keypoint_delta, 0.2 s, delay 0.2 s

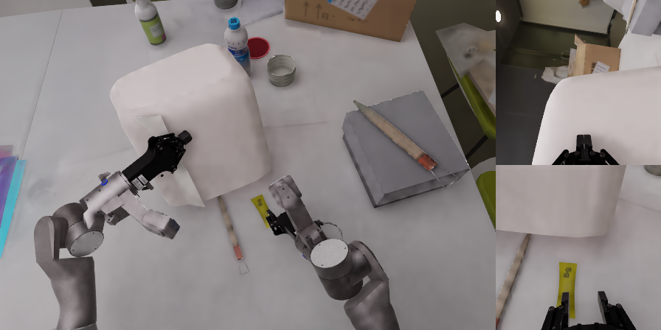R 4 802 279, -37 67 65, 87 0 50, 37. L -172 591 362, 73 1 68, 11 98 -13, 0. Camera 854, -8 89 44, 100 9 0

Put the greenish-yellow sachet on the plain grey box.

R485507493490499497511499507 L493497504496498505496499505
